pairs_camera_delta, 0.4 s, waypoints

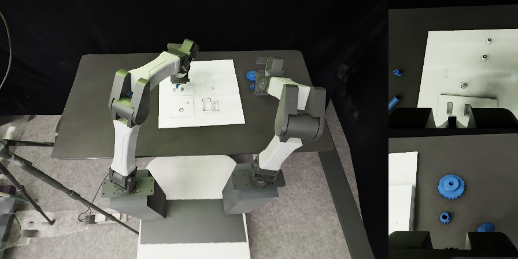R 291 -171 962, 3 -26 97, 100 4 -3, 10. L -78 -205 958, -20 -10 98, 98 -5 19, 9. Camera 830, -1 -46 -89

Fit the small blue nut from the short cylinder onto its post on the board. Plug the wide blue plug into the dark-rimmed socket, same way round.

R: position x=+0 y=+0 z=+0 grip=-10 | L: position x=+18 y=+0 z=+22 rotation rx=+0.0 ry=+1.6 rz=+3.7 grip=-9
